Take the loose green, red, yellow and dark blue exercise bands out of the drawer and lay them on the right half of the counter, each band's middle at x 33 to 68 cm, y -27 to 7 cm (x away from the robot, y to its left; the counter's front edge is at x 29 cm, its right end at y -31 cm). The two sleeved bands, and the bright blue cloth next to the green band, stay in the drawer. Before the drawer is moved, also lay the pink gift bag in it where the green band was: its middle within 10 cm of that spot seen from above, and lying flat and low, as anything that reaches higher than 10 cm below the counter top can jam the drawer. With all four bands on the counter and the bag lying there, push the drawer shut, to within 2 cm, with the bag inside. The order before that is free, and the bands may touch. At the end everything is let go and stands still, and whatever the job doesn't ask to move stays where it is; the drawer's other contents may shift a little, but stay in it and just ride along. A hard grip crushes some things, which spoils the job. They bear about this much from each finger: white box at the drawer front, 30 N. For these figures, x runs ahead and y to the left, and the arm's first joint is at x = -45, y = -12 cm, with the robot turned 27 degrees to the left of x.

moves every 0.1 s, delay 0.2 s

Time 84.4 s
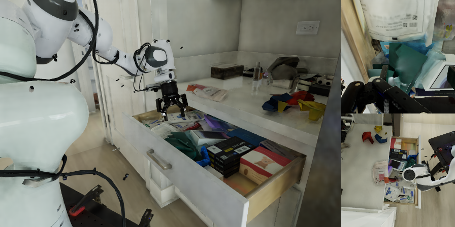C522 R505594460516594470588500548083e421494392

R505514496500499499494
R507526493500499499494
R508535490500500500495
R507531492
R509529494
R510526497
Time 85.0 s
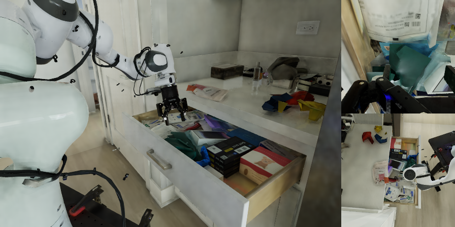C522 R506601457517594470588500548077e421494392

R509525499
R508521501
R507519501
R507518502
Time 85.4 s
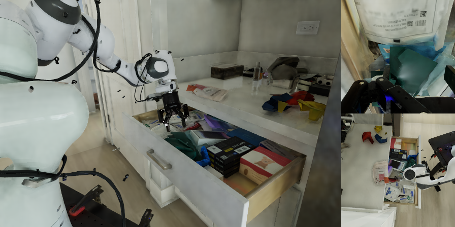C522 R507605455517594469588500548077e422495393

R507518502
R507519502
R508519502
R508520502
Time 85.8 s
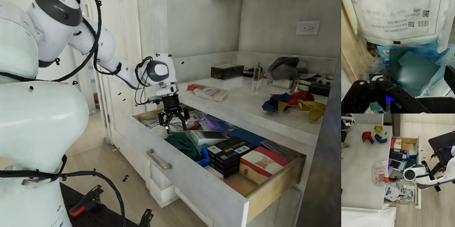C522 R507607454517593469588500548077e422496394

R507518502
R506515503
R506512504
R505510505501499501460
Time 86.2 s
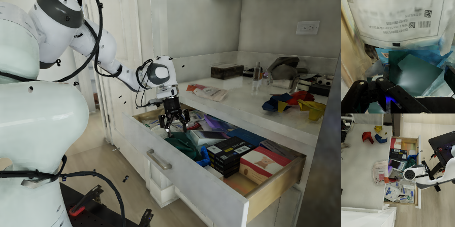C522 R508610453517593469588500548077e422497394

R505510505501499501460
R506509504501500500460
R505506504501500500460
R504503504500500500460
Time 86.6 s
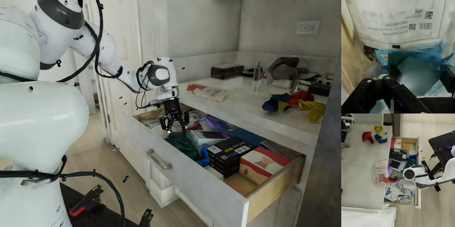C522 R508612453517594470588500548056e423498394

R502501503500500500460
R500502501500500500462
R499502500499500500462
R499502500499500500462
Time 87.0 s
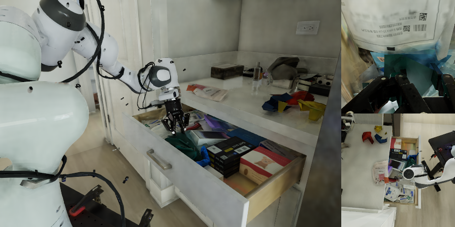C522 R509612454517594471587499549038e423499395

R499502500
R499502500
R499502499
R499502499
R499502499
R499502499
R499502499
R499502499
R499502499
R499502499
R499502499
R499502499
R499502499
R499502499
R499502499
R499502499
R499502499
R503485497
R508469494
R511453491
R512440488
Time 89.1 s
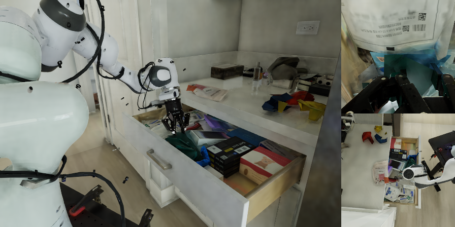C522 R510611455518594471587499549038e423499395

R508426484
R504418481
R501412479
R499411477
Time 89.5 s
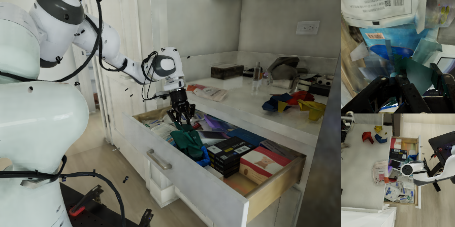C522 R517595454519594471587497549038e424493392

R499412475499500503490
R498414474499500503490
R499415474499500503490
R499416475498500503490
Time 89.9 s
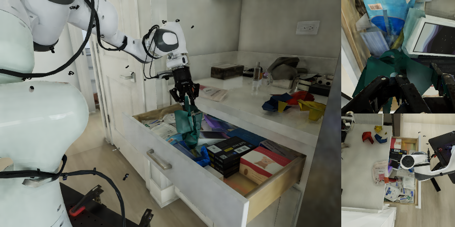C522 R521571450520594471587497549038e425483386

R496439479498500503490
R494462483498500503490
R492482486
R493492486497500501490
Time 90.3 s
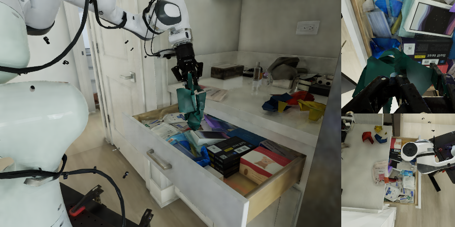C522 R522552448518594473587497549038e427475381

R493494487497500501490
R493494487497500501490
R493495489
R494496492
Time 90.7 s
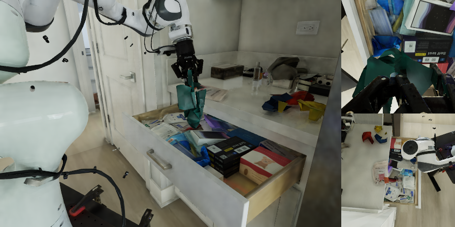C522 R522551446518594471587499550038e427474380

R496497495
R497499497
hold
hold
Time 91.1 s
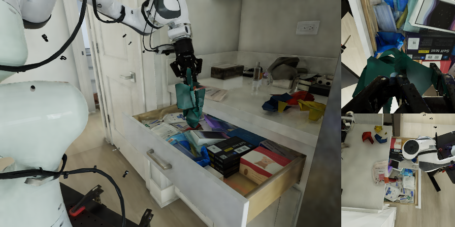C522 R520549444517594470587500550038e427472378

R500502502
R501501502
R501501502
R502500502
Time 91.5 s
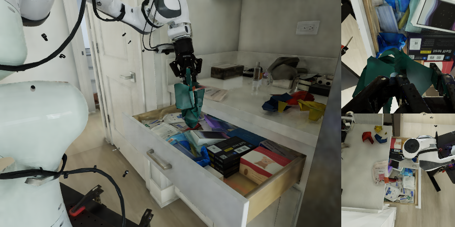C522 R520550444516594470587501549038e427471377

R503500502
R503500501
R503500501
R503500502
R513492503500492498490
R524483504500484496490
R532476505499476496490
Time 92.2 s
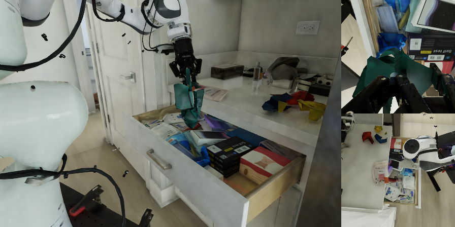C522 R521549444519594470586499551038e427471377

R535471505499472497490
R536468504499471498490
R537468504499470498490
R537470504499470498490
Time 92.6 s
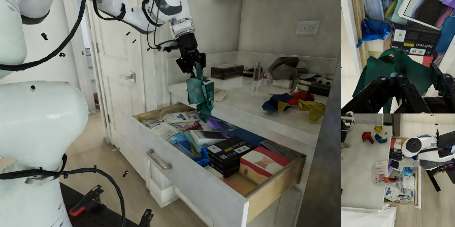C522 R532542446531592475570495571038e429469375

R536472504499470498490
R538478506499470498490
R541483508498469498490
R543492511498471498490
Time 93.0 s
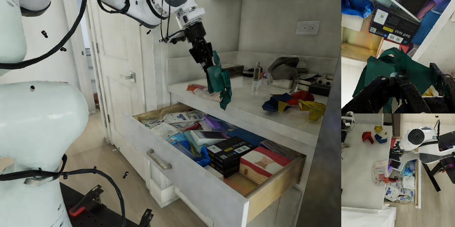C522 R542533448540590483551493586038e432467373

R545498514498472498490
R538501513498477499490
R539501515497478498490
R540501518497477498490
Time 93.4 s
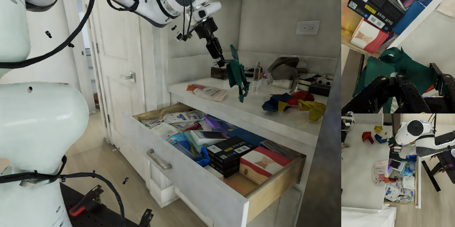C522 R555532451546589494527493596038e438466372

R537501518498479498490
R540503519498479498490
R543505520498478498490
R540507520498480498490
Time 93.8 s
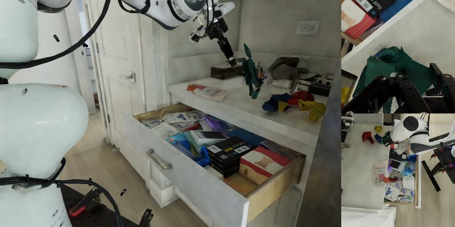C522 R565531455549587502508494600038e445467373

R544509520498479497490
R547511522497478497490
R543513521497480497490
R546514522497479497490
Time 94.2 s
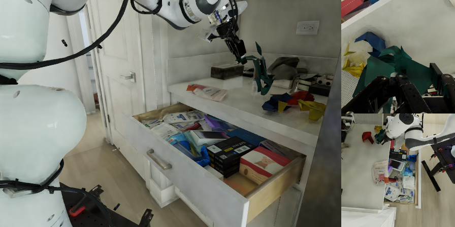C522 R576530460550586512487494599038e454470373

R549515523497478496490
R545515522497480496490
R548516522497479496490
R549518524497478496490
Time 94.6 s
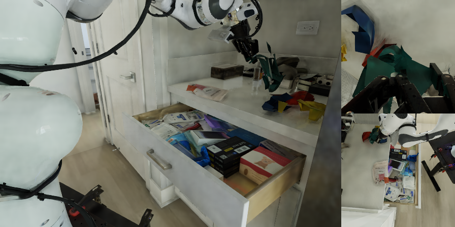C522 R587530464549585520469496595038e463475375

R545518523498480496490
R540527519498482497490
R534536516498484498490
R521544511498488499490
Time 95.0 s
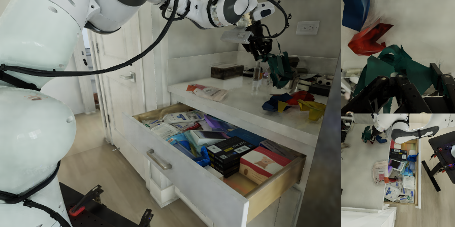C522 R599531468549583528453498588038e473482375

R512548506498492500490
R497549499497495502490
R484548492495496504490
R473546484494497507490
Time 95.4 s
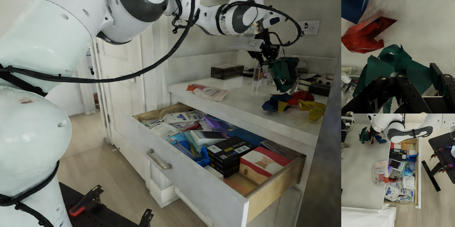C522 R603539469547583531446499584038e478487376

R465543478493497509490
R471532479495497507490
R471533477494497507490
R472538475494497507490
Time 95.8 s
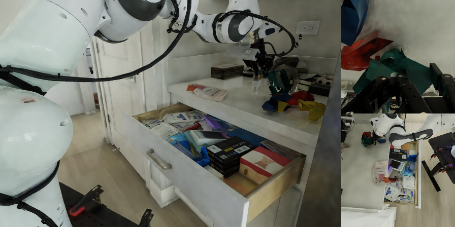C522 R597547468542586528446499584038e476485376

R478536478494498506490
R482539480494498506490
R487538483495498505490
R489538484495498504490
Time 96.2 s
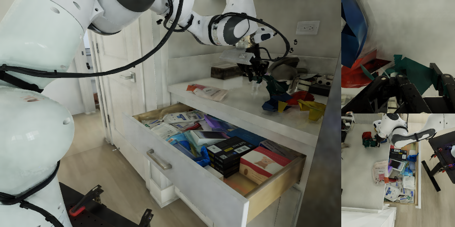C522 R591553464537589525446499584038e473482375

R492532487496498503490
R494530489496497503490
R496528490497497502490
R497528491497497502490
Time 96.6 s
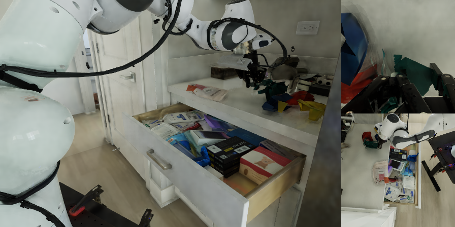C522 R588559463535591523446499584038e473482375

R497528491497498502490
R497530491497498503490
R498532490497498503490
R498535490497498503490
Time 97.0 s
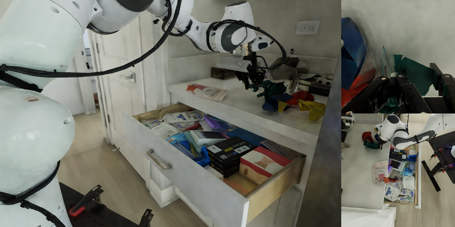C522 R588560463534591523445499584038e473482375

R498534489497498503490
R499534489497498503490
R500532488496498503490
R500531488497499503532
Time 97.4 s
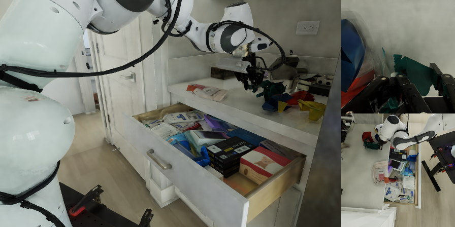C522 R587561463534591523445499583038e472482376

R500530488497499503532
R501530488497499503532
R502524492498499502525
R502511498499499501516
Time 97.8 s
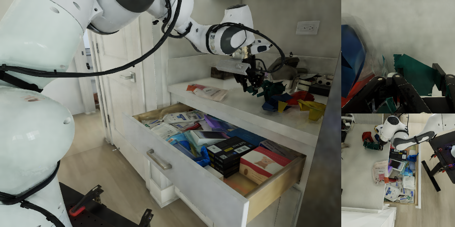C522 R586566460532592521445500583054e473482376

R502500502500499499507
R501494505
R501492505
R501494504
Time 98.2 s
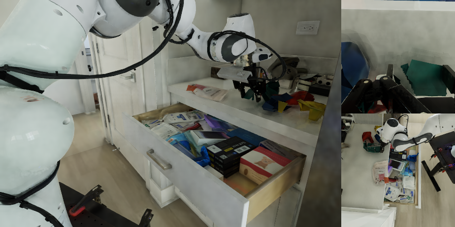C522 R587570459531593520444500583070e474484377

R500496502
hold
hold
hold
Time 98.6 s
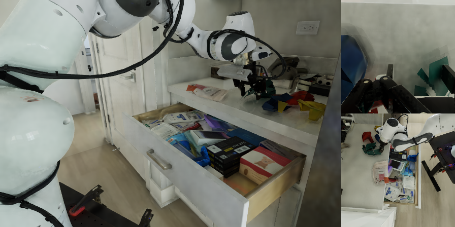C522 R587569460531593521444500583070e474484377

hold
R500501498
R499501498
R499502499
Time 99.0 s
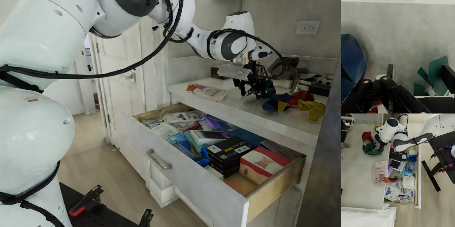C522 R587569460532593521444501583070e473484377

R499502499
R499502499
R499502499
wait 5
R494477497
R488454495
R482434492
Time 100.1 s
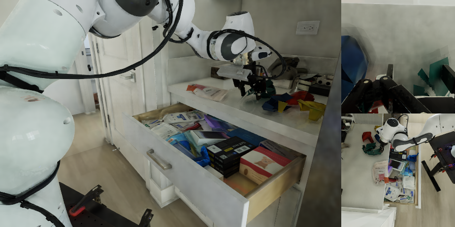C522 R587568460532593520444501583070e472483376

R475422488
R468443498501498501488
R463469509502495499488
R461494518503493497491
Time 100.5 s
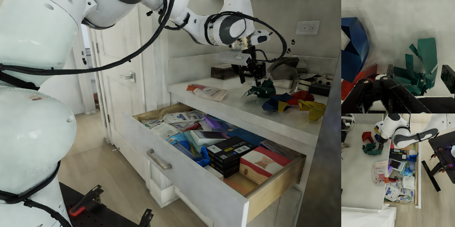C522 R582547462533591524443499582063e468476373

R462507526503492495488
R463509530504491494488
R464506530505490493491
R465502530505490493489
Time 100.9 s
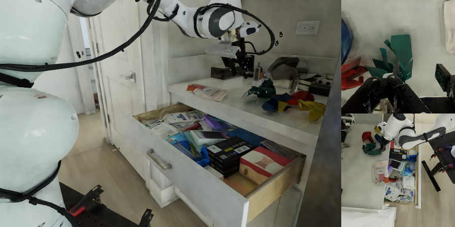C522 R573548470534589530438497579046e463472372

R465499529505489493489
R465498528505489493489
R465498529505488492484
R465499530505488492488
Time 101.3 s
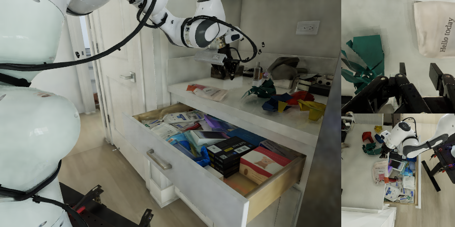C522 R563550481537585538432496573035e460472373

R466499530505488492491
R466499531505488493488
R467499532505489493488
R469499531505489493491
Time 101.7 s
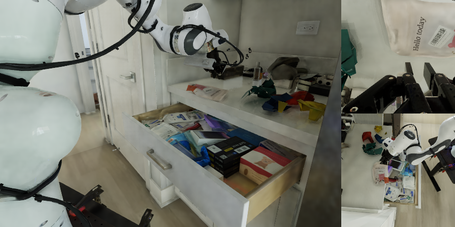C522 R552552492538579548424497565016e457472375

R478499523504492494500
R482501520503493494489
R486501518503493494489
R487501518503493494491
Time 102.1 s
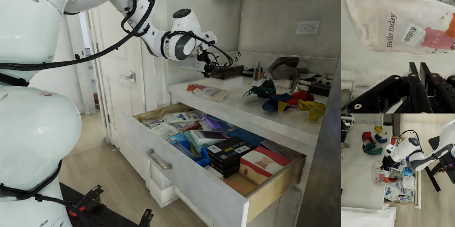C522 R545552499538575554420497561009e456473376

R489501517502494495500
R491500515502495496500
R493499513502495496500
R494498513502495496500
